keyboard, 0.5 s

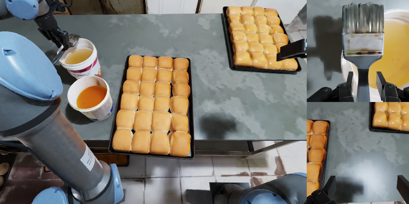R 377 331 307, 2 87 49, 100 -1 -3, 88. L -442 541 593, 0 100 0, 95 1 -32, 36. Camera 753, -1 88 47, 100 2 0

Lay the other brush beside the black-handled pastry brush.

L> f13 x36
